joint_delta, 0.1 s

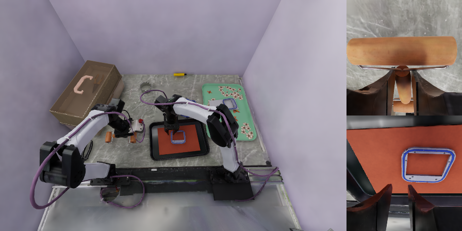R joints 49 119 93 -61 0 46, 235 -3 64, 3 4 -100, 4 -100 -3, 27. L joints -12 76 52 -61 19 76, 213 238 96, 0 -35 -94, -100 -3 1, 23. Camera -120 9 862, 50 -3 -86, -2 -100 2

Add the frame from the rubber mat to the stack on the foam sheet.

R504523511482498505501 L505508498508505501477
